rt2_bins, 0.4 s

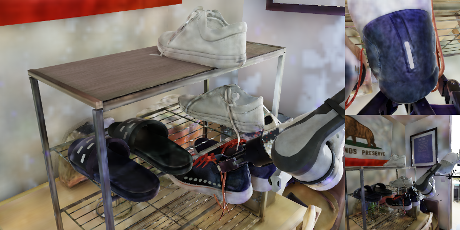R 608 66 322, 76 25 -60, -17 97 18, 35. Camera 109 722 837, 66 -63 -40, -69 -72 0

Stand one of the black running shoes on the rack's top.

0 128 127 128 128 128 128 254
